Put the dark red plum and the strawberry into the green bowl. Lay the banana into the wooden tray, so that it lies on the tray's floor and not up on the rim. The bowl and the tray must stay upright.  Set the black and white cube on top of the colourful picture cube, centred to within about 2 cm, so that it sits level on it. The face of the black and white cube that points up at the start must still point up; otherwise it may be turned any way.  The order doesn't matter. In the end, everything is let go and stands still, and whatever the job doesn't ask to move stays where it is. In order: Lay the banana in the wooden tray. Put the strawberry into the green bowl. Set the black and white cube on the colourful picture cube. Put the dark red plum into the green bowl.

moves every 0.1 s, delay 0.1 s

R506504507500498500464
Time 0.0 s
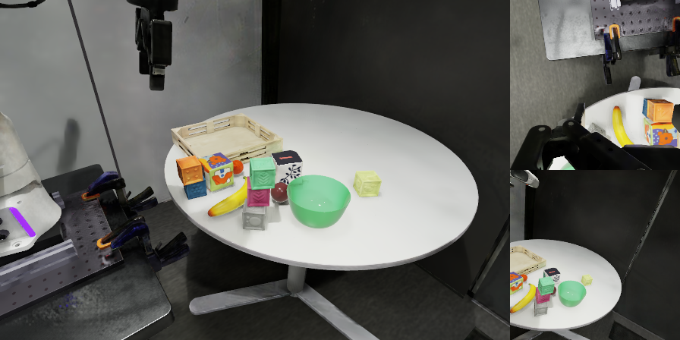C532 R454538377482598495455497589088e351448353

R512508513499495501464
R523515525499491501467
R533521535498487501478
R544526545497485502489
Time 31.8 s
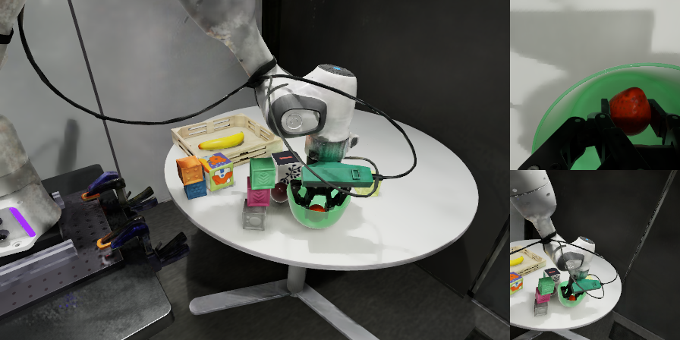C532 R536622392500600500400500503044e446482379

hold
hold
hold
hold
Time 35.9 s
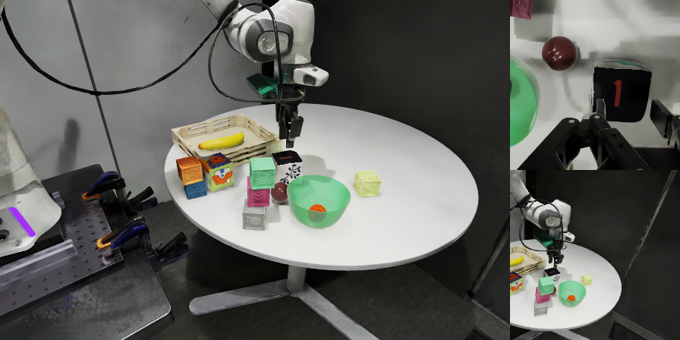C532 R520597440499600500473500596052e428469401

R503503501
R503502501
R502501500
hold
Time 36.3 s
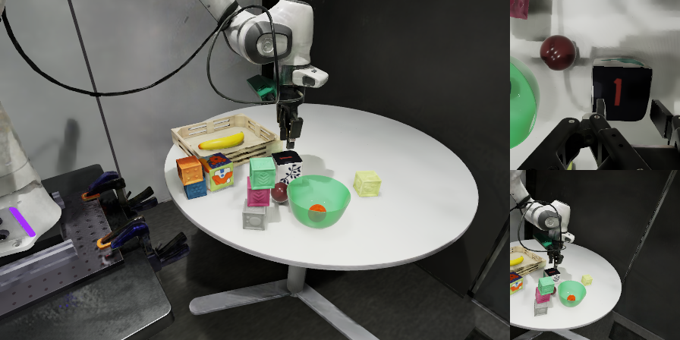C532 R521598440500600500476500597052e428470402

hold
hold
hold
hold
R499504500500500500536
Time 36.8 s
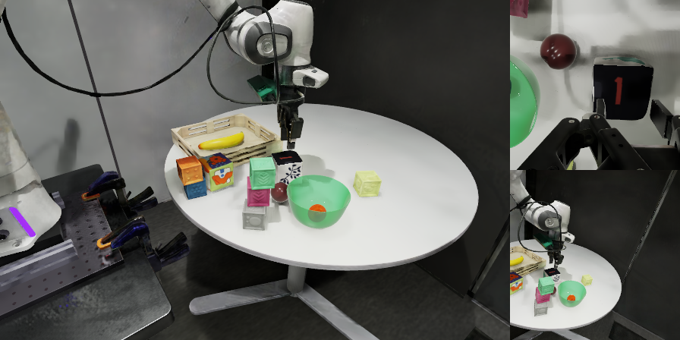C532 R521598440501600500476500597052e428470402

R499507500500500500536
R500519500500500500533
R500529501500500501523
R500539501500500501513
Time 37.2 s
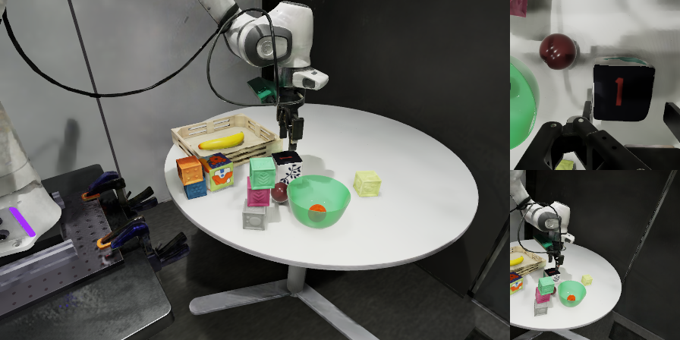C532 R521600440501600500476500597080e428471403

R501544502
R502541503
R503536505
R503527505
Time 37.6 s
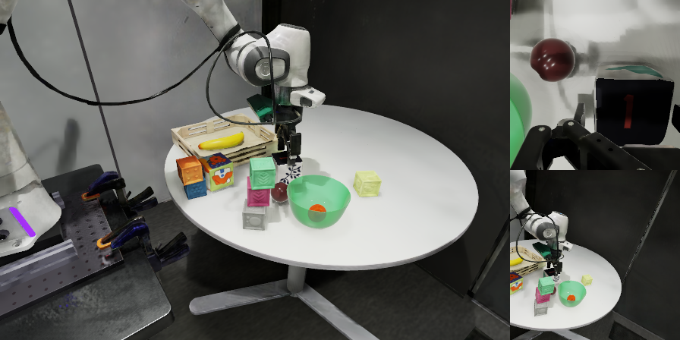C532 R521611439500600498477502597088e432476405

R503519505
R503510505
R503505505
R503501505
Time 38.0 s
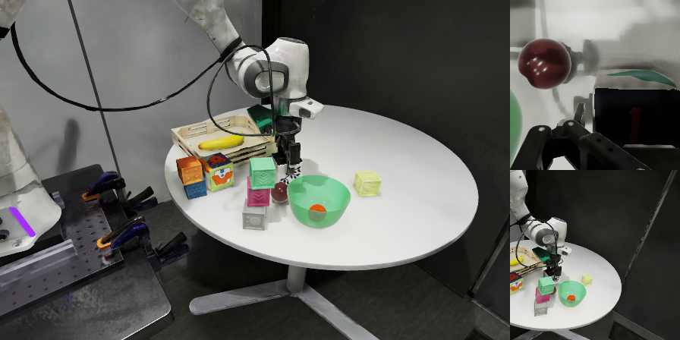C532 R521617439500600498477502597088e434480407

R502500505
R501501504
R501501504
R501501503
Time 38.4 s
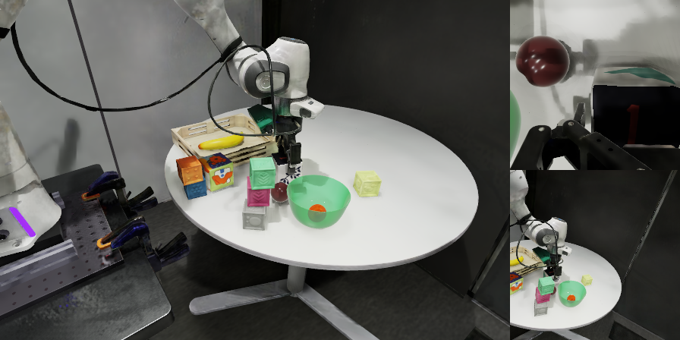C532 R521617440501600499477501597088e434480407

R501501502
hold
hold
hold
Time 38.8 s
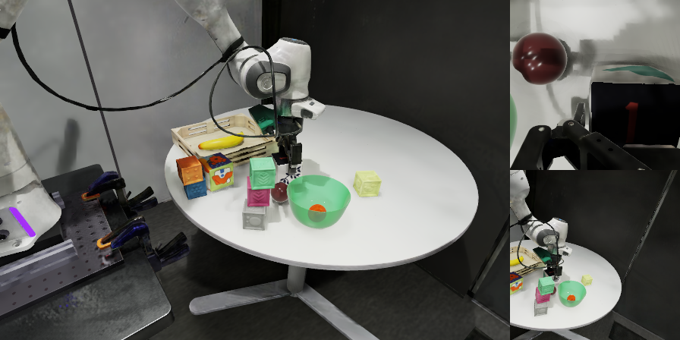C532 R522618440500600500476500597088e435480406

hold
hold
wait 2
R499499499500501500460
R499499499500501500460
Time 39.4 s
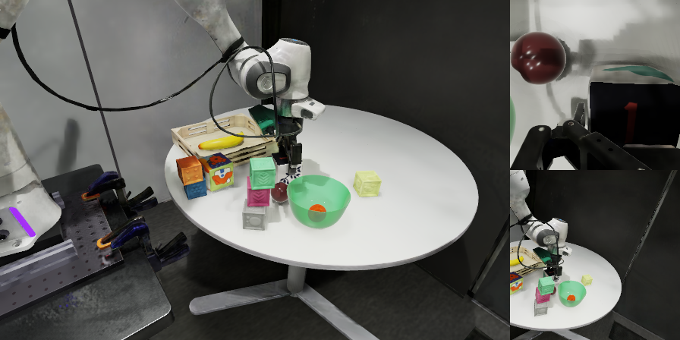C532 R522618441500600500476500597087e435481406

R499499499500501500460
R499499499500501500460
R498499499500501500460
R498499499500500500460
